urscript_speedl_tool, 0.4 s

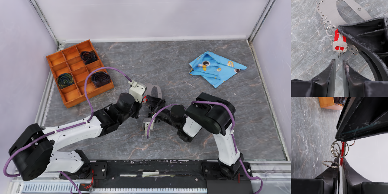R -21 868 473, -84 5 55, 9 -97 23, 7. L -60 843 431, 44 52 73, 85 2 -53, 10. Camera 955, -3 87 49, 100 4 0

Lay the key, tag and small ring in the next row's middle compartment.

speedl(in_tool([0.003, -0.001, 0.000, 0.00, 0.00, 0.00]), a=5) # right
rq_move(255) # right
speedl(in_tool([0.003, -0.001, 0.005, 0.00, 0.00, 0.00]), a=5) # left
rq_move(224) # left
